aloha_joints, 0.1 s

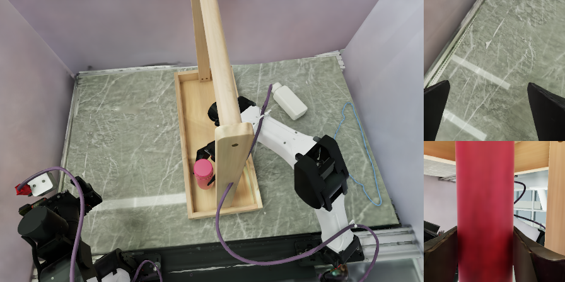R joints 37 129 107 -76 -44 78, 238 52 132, -49 50 -72, -70 -71 -1, 53. L joints 29 28 30 -28 0 0, 203 414 181, 79 43 -44, 48 -88 0, 86. Camera 46 33 833, 40 -2 -92, -8 -100 -2
[0.498, 0.485, 0.520, -0.497, -0.004, 0.004, 1.00, 0.641, 2.246, 1.862, -1.328, -0.764, 1.362, 0.62]

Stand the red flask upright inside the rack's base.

[0.498, 0.485, 0.520, -0.495, -0.004, 0.002, 1.00, 0.642, 2.279, 1.805, -1.260, -0.764, 1.364, 0.15]
